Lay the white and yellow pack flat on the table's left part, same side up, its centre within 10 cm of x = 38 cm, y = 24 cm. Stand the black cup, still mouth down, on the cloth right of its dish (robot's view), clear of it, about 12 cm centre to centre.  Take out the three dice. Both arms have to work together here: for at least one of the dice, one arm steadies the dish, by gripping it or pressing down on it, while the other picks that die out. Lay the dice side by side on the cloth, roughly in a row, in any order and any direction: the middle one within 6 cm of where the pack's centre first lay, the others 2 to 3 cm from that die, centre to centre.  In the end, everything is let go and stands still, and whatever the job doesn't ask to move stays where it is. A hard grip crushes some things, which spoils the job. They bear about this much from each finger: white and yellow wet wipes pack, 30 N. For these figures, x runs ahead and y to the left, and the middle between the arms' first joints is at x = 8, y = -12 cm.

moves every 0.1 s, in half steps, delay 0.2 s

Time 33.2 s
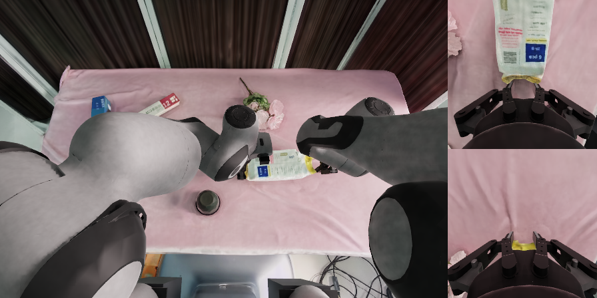C566 R577704329491600500507501400044e562558253 L512706324503600499508499400045e458564259

R385498502 L459486515504502486500
R404498502 L476488514505502487500
R400498502 L471488513505502487500
R395498501 L468486511504502489500
R383498501 L458486513504502489500
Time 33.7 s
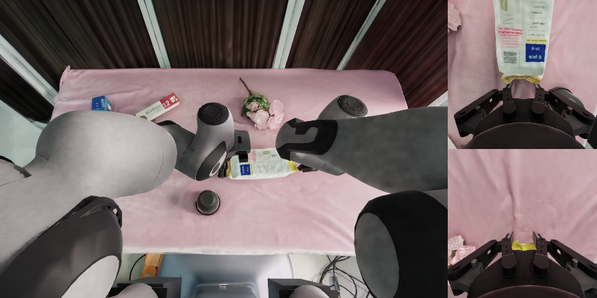C566 R563704330490600500507500400044e558558253 L497706325504600498508498400045e453561257

R402498501 L476486514504502489500
R397498502 L469486514506502490500
R394498503 L466486515506502490500
R381498505 L454488515507502488500
R399498506 L472488516507502488500
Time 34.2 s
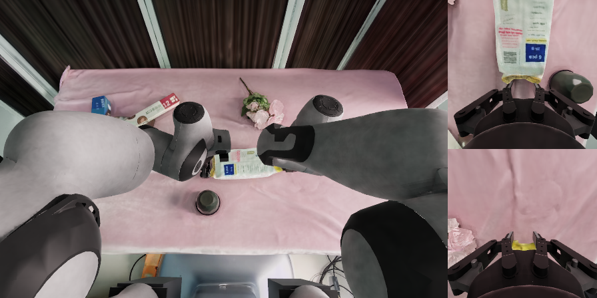C566 R549704330490600499507500400044e555558252 L484706325504600497508497400045e448560255

R395500506 L466488515508502491500
R390502505 L463488516508502491500
R379504506 L452488514507502492500
R396506507 L470488515507502492500
R392508506 L464490514507500492500
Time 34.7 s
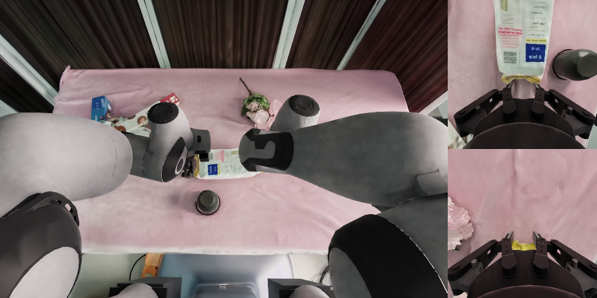C566 R535703330490600499506500400044e552558251 L470706326505600498507497400045e444558253

R389510507 L462490513506500490500
R378512507 L451490513506500490500
R394514507 L467490513507502492500
R389516504 L462490513507502492500
R387516503 L458490513507502492500
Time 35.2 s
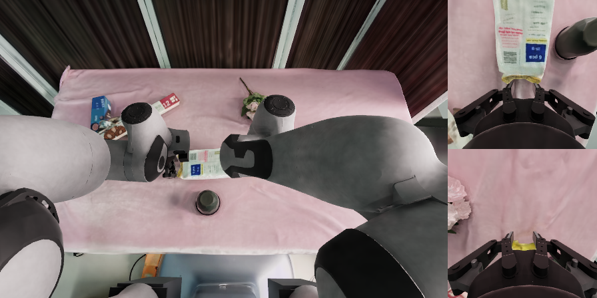C566 R519702329490599500507501400044e547558251 L454706325506600497508497400045e440557251

R376516502 L447490511507502492500
R394516503 L465490512507502495500
R389518500 L461490507507502495500
R386518496 L458490505507502495500
R374516494 L447490504506502494500
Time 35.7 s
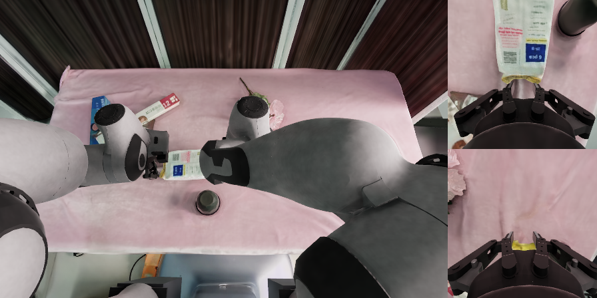C566 R507702329490599500507501400044e543560252 L442706324506600498508497400045e436556250

R392516495 L465490505506502494500
R388516493 L461490500506502494500
R386516489 L458490496506502494500
R376516483 L448490493506502494500
R393516489 L465490496506502494500
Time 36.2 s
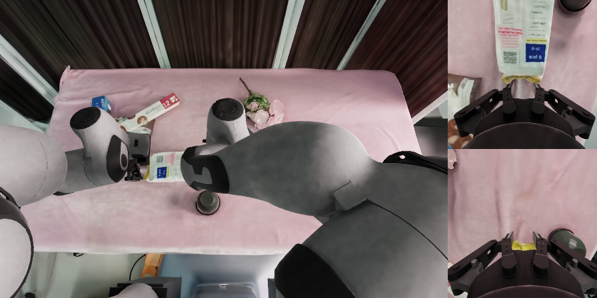C566 R492702327490600500507500400044e538561252 L427706322506600498508498400045e433556249

R389516484 L461490491506502494500
R387516480 L458492489506502494500
R376516474 L449492484506502494500
R395516481 L467492490505502496500
R391516476 L462492485505502496500
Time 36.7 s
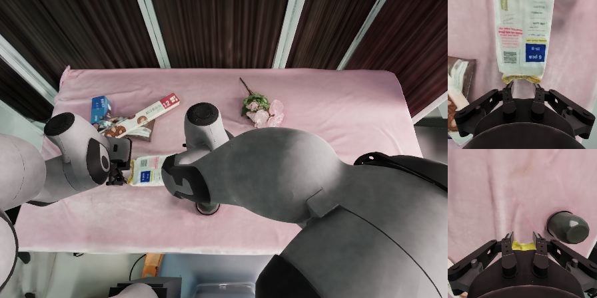C566 R480702323490600499507500400044e534563252 L415705319507600499508498400045e430555247

R389516472 L460492481503502495500
R379516466 L450492475503502495500
R395516473 L467492481503502495500
R394516468 L466492475503502495500
R391516464 L465492473503502495500
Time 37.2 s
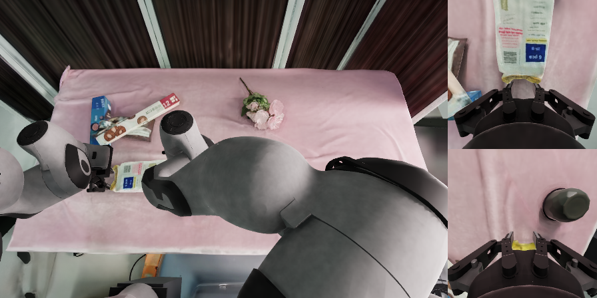C566 R467702318491600499507499400044e529564251 L401705313506600499508498400045e427555246

R384514457 L456490465503502495500
R379514450 L450490459503502495500
R381514449 L453492458503502495500
R392514455 L464492463503502495500
R404514462 L476492470503502495500
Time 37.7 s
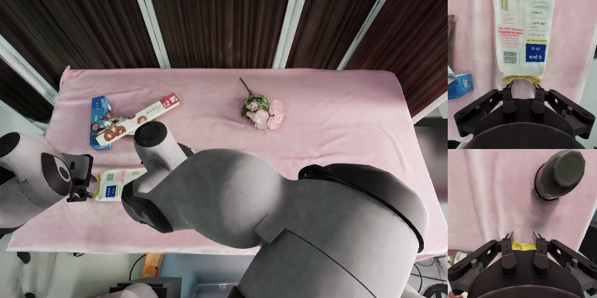C566 R454702310491600498507499400044e525566250 L388705306506600499508499400045e424555244

R416514469 L487492479503502495500
R424514476 L496492484501502494500
R430514480 L502492489501502494500
R436514483 L508494493501502494500
R439514485 L510494494501502494500
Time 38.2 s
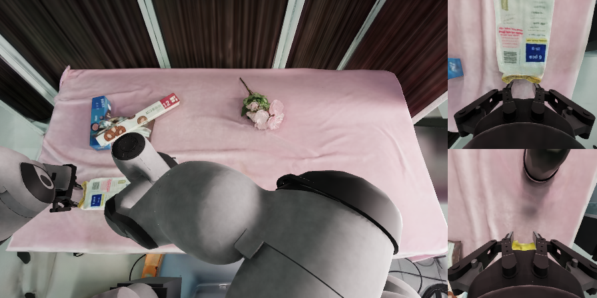C566 R444702303491600498507499400044e521567248 L379705299506600500508499400045e422555241

R439514485 L510494494501502494500
R437514484 L510494494501502494500
R436514483 L508494493501502494500
R439514485 L510494494502504492500
R444514488 L515494497502504492500
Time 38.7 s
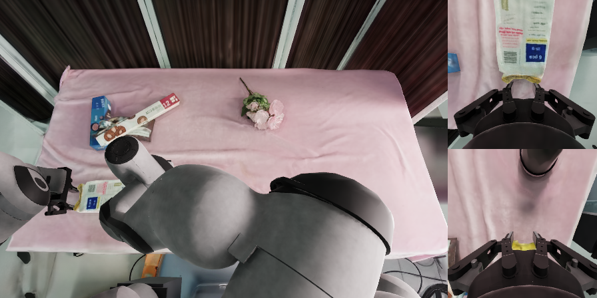C566 R442703301492600498507499400044e520568247 L376705297506600500508499400045e421555241

R448514493 L520494502502502492500
R451514497 L523494504501502494500
R453514498 L524494507501502494500
R453512498 L525494508501502494500
R453512498 L525494508501502494500
R453512498 L525494508501502494500
R453512498 L525494508501502494500
R453526498 L526506506501502494500
R453538498 L526518506501502494500
R453538498 L525520508501502494500
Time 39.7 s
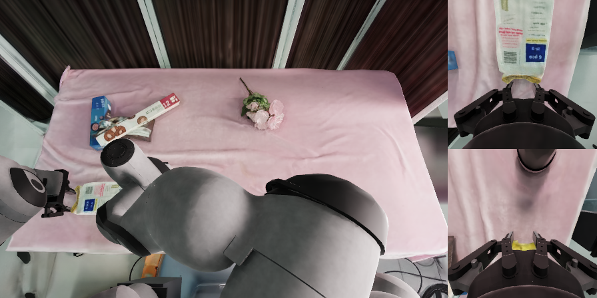C566 R440703300492600498507498400044e519569247 L375705295506600500508499400045e420555241

R452542500 L524528507501502494500
R451540501 L522534510503502495500
R448538502505500503500 L521538512503502495500
R448532502505500503500 L521538512
R448530502505500503500 L521538512
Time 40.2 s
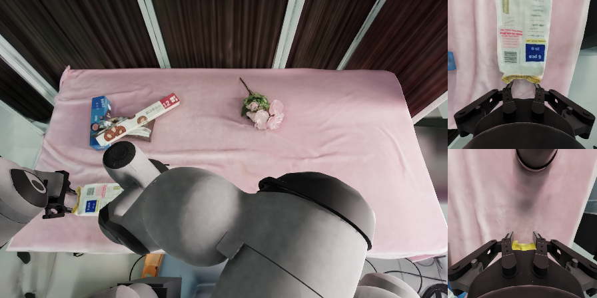C566 R441707299493600497507497400044e517570248 L375706295507600500508499400045e420555241

R448530502506500506500 L521538512
R448528502506500506500 L520536514
R448526502506500506500 L520534514
R448524502506500506500 L520532514500502496500
R447520504506500506500 L520528514500502496500
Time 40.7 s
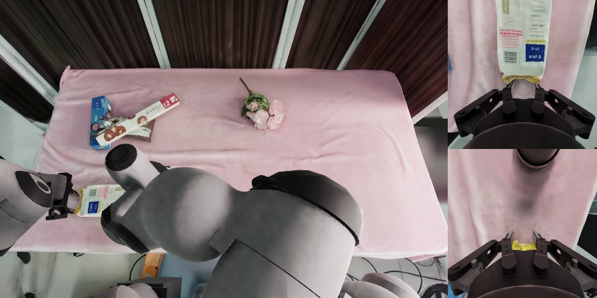C566 R441711299494600497507497400044e515572249 L375710295506600500508500400045e419556244

R447516504506500506500 L520524514501502494500
R447514504506500506500 L520522514501502494500
R447512504506500506500 L519520516501502494500
R447512504506500506500 L519520516500502496500
R447512504506500506500 L519520516
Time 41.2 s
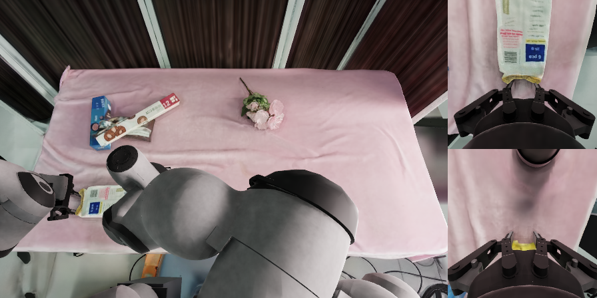C566 R441712299494600496507497400044e515573250 L376711294507600500508500400045e418557245

R447512504506500506500 L519520516
R447512504506500506500 L519520516
R471512506506500506500 L495520513
R495512509506500506500 L471520511
R511508509506500506500 L455516510500504496500
R528504507504500505500 L444514509500504496500
R532484505 L445494512
R531462502 L450478510
R519446499 L462450510
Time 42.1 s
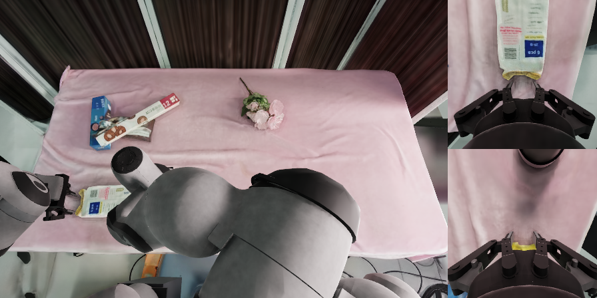C566 R443713300492600498507499400044e516572250 L372710294507600500507500400045e417557245

R510440494 L474424508
R508436491501500498540 L508394507502502485540
R510432492500500496540 L540372507504500470540
R521430492500500496540 L594392506505500459539
R533428491501502494528 L631422509507500456527
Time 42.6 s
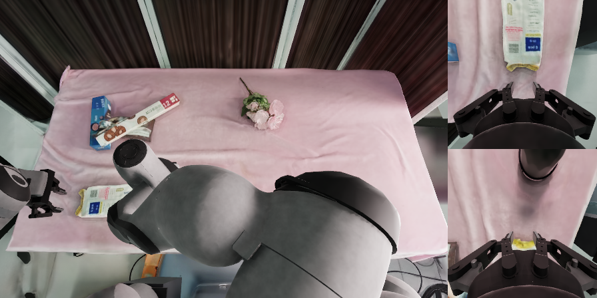C566 R445703301491600499507500400050e522567247 L369701295512599499507498400052e419555240

R558440492502502492517 L664460512509500452516
R577452492502504492506 L685488513509502452500
R591474491502504492500 L692500512510504450500
R598490490502504492500 L690500511510502450500
R601502490502502492500 L685496513512502451500
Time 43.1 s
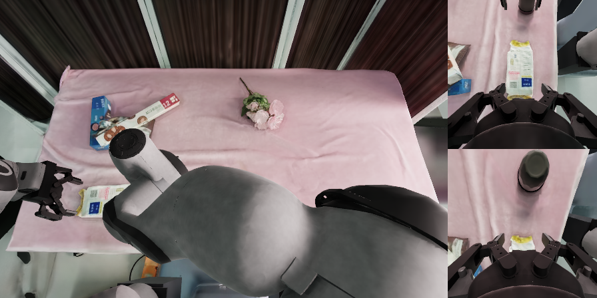C566 R451691300492600498507499400084e530560242 L395689294540592499507496400085e427551228

R599506489502500492500 L682492514511500453500
R597506492504500493500 L681490515513500454500
R595506493506500494500 L681490515511500453500
R589504494506500497500 L671506516511500453500
R585502494506500497500 L659524517511498453500
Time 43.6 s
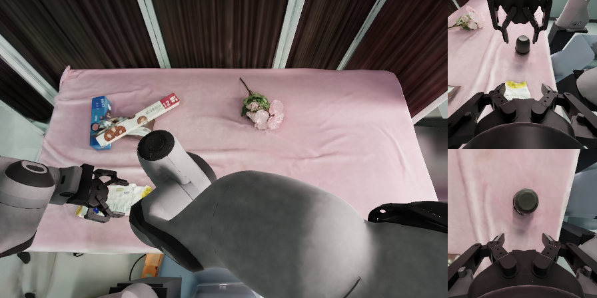C566 R470691297497600497504497400085e539555237 L435689293569572500505495400085e430551230

R575502495505500496500 L629548517509498452500
R565500496505498496500 L603568518508498451500
R548500500505498496500 L573572522506498450500
R537500503506498497500 L550570529506498450500
R523500504505500499500 L526556538507496465500
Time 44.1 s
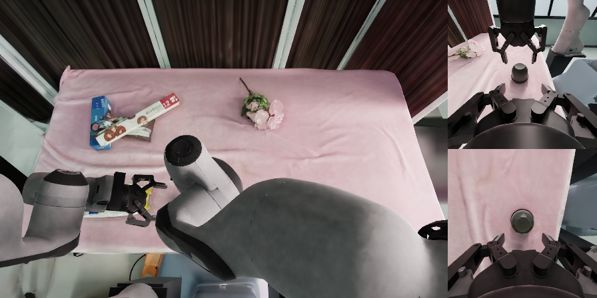C566 R482692296499600497504497400085e545553234 L459691291586551501503498400085e429553239

R513500505 L507544543509494477500
R508500507 L497530545509492489500
R504500509 L495514544508492493500
R504500509 L496508539509492496500
R503500506 L497506537509492496500
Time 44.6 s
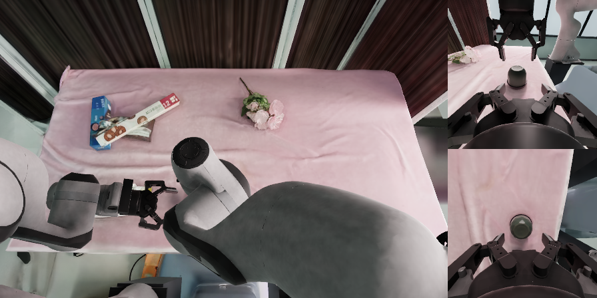C566 R486692295500600498504498400085e547553233 L465698291593536499501496400085e423562258

R502500504 L497508529506494497500
L499510518
L500510507
L501510503
L501506498
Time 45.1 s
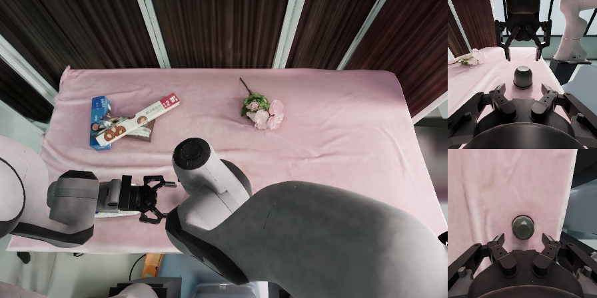C566 R486692296500600500504500400085e547552233 L464698295594534504504500400085e423562260

hold
hold
L500494500
L500494500
L500494500
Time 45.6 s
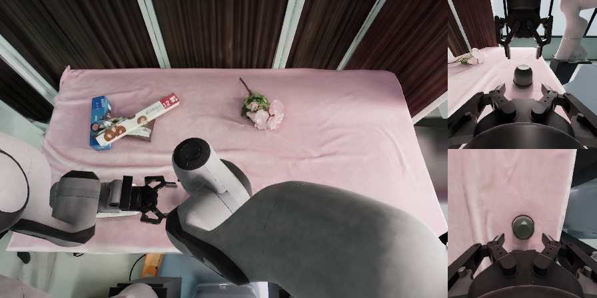C566 R486692296500600500504500400085e547552233 L464700295594534504504499400085e422564262

L500494500
L500494500
L500494500
L500494500
L500494500
L500496500
L500496500
hold
L500498496
L500500496
L501500494
L501500494
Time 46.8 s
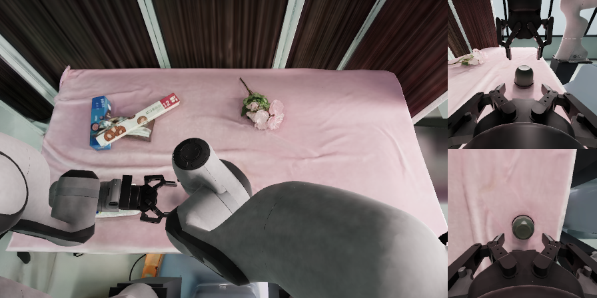C566 R486692296500600500504500400085e547553233 L464699296594534504504500400085e422564261

R499518502 L500500496
R498536503
R497558505
R497574505
R494582506
R493572508
R492564507
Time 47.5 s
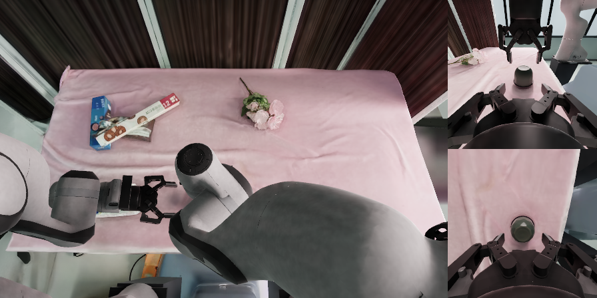C566 R487696296499600501504501400085e545553235 L464699296594534504504499400085e422563261

R492552507
R489544507
R489540507
R489538507
R489534510
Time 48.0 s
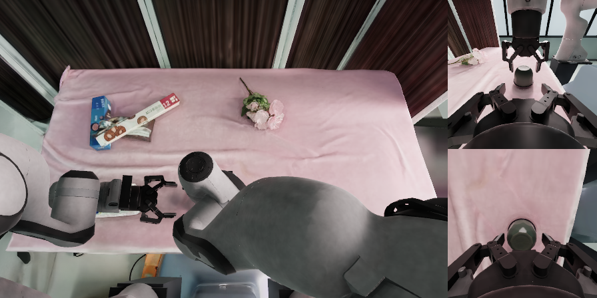C566 R488704295500600501504501400085e540556239 L464699296594534504504499400085e422563261

R490534508
R490536508
R490534508
R490530508
R490526508
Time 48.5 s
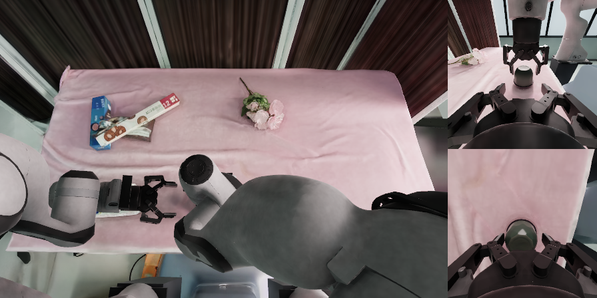C566 R488707295500600501504501400085e538557241 L464699296594534504504499400085e422563261

R490522508
R489520510
R491518511
R496514511
R499510509
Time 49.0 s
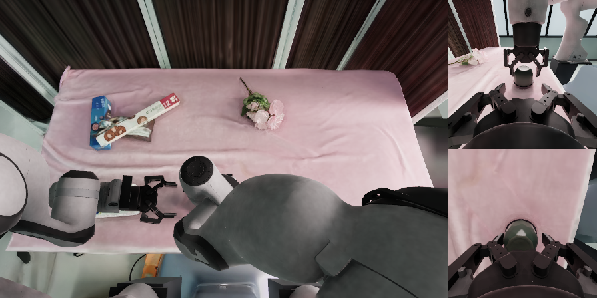C566 R487709295500600500503500400085e536558242 L464699296594534504504499400085e422563261

R501504505
hold
R501494498
R499494497
R500494496
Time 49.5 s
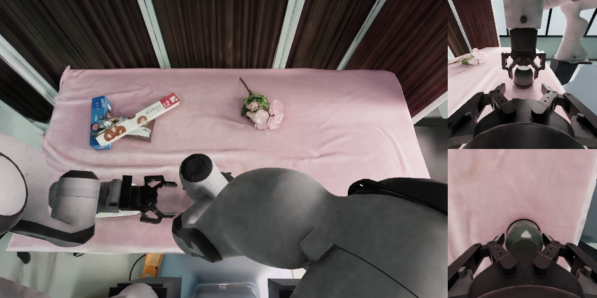C566 R486712296500600500503500400085e534560245 L464699296594534504504499400085e422563261

R502494497
R502494497
R502494497
R502494497
R502494497
R502494497
R502494497
R504496498
R505498496
R505500496
R504500498
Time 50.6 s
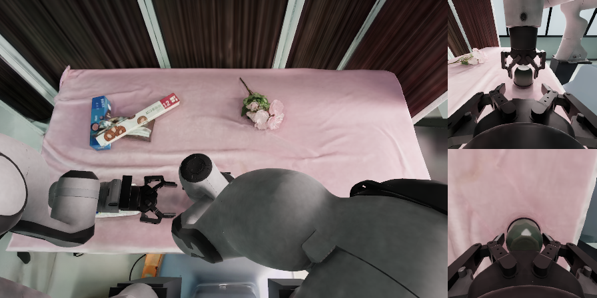C566 R486711296499600500504500400085e534559244 L464699296594534504504499400085e422563261

hold
hold
hold
R500500500501500498475
R500500500501500498475
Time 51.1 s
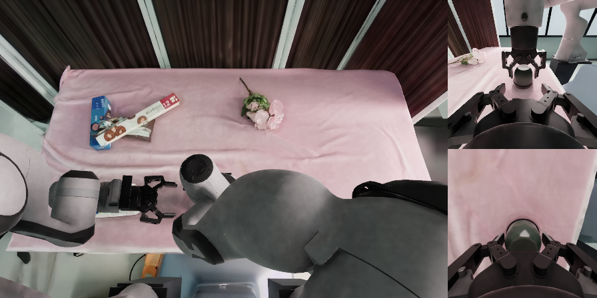C566 R487711296500600500504500400085e535559244 L464699295594534504504499400085e422563261

R500500500501500498476
R500500500501498498489
R500502500499498497493
R500502500499498497493
R500502500499500497493
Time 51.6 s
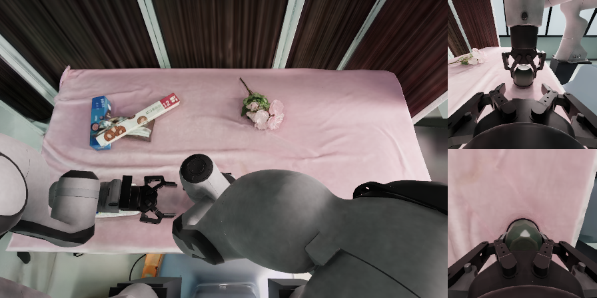C566 R486710296500600500504500400067e535559244 L464699295594534504504499400085e422563261

hold
hold
hold
hold
R499494502
R502488501
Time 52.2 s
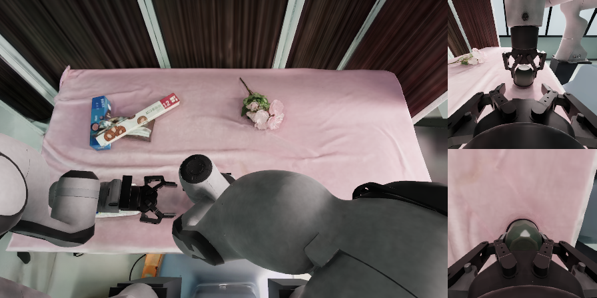C566 R487711296500600500504500400067e535559244 L464699295594534504504499400085e422563261

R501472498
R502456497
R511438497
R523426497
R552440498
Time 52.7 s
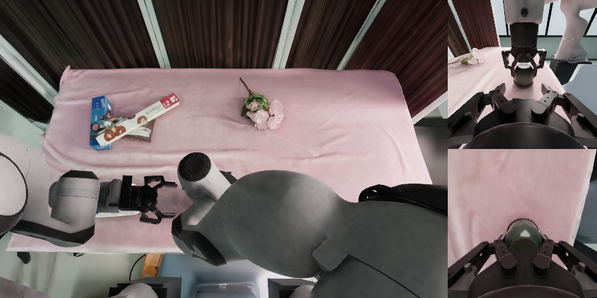C566 R487708296502600499504499400067e537558242 L464699295594534504504499400085e422563261

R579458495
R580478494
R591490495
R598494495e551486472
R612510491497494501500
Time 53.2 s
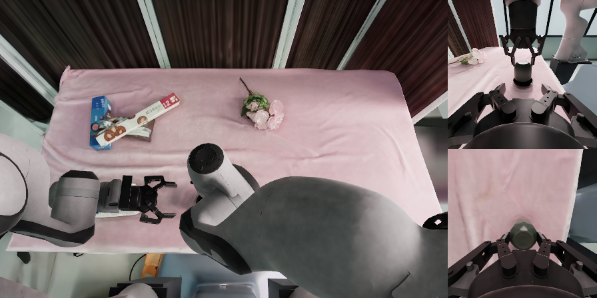C566 R494698297501600500502500400060e546553236 L464699295594534504504499400085e422563261

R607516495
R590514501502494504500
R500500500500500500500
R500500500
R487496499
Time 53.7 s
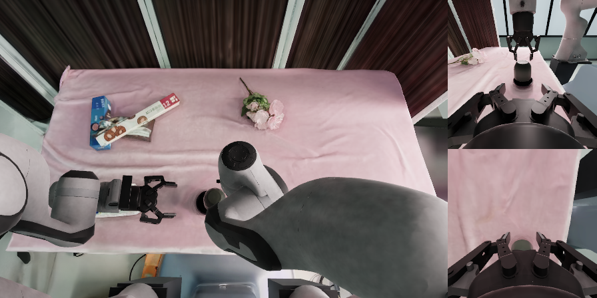C566 R511700297502600497502497400060e552552234 L464699295594534504504499400085e422563261

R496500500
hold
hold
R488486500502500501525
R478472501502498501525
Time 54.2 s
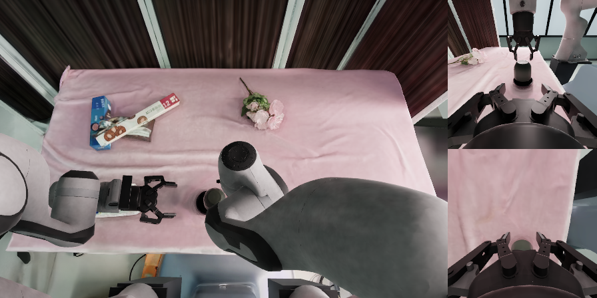C566 R510700297502600498502498400060e552552233 L464699295594534504504499400085e422563261

R455454502501498503525
R436440502502498504513
R432446502
R437460498
R451476497
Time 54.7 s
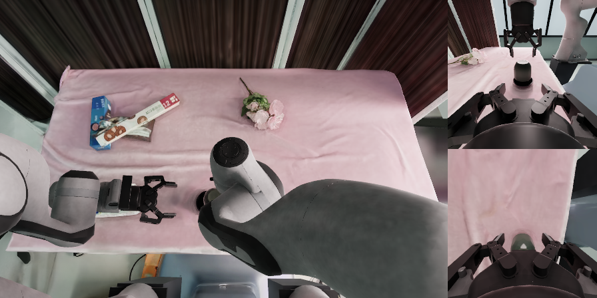C566 R505695297502600498503498400085e553551232 L464699295594534504504499400085e422563261

R463488497
R471494497
R475498499501500503500
R475498499
R472500500
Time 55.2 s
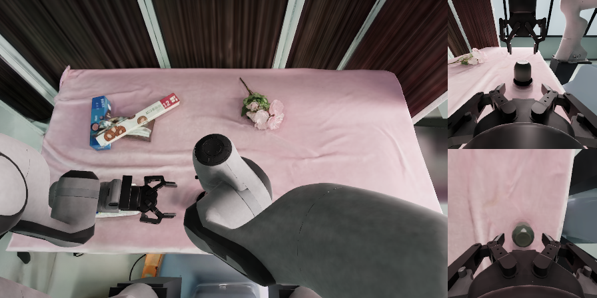C566 R497690297501600500504499400085e553551230 L464699295594534504504499400085e422563261

R470500499
R472500500
R479504500
R484506500
R488508500
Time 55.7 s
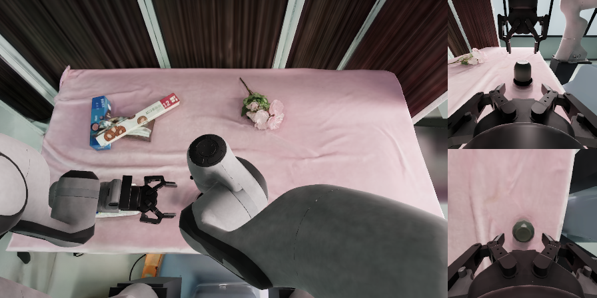C566 R494689297501600501504501400085e553551229 L464699295594534504504499400085e422563261

R488508500
R488508500
R488508500
R491508499
R495508501
R497504501
